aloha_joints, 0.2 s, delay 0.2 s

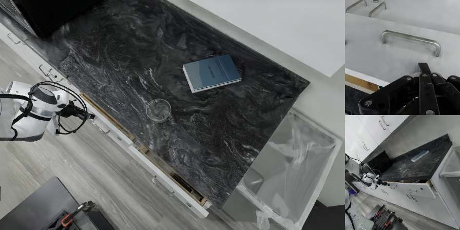R joints 43 36 3 -115 -61 140 89, 475 370 -75, 46 -30 -84, -4 93 -35, 0. Camera 397 -214 843, 33 31 -89, 69 -73 0
[0.753, 0.627, 0.054, -2.005, -1.070, 2.449, 1.559, 0.00]

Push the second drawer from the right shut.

[0.736, 0.673, 0.032, -1.915, -1.072, 2.434, 1.490, 0.00]
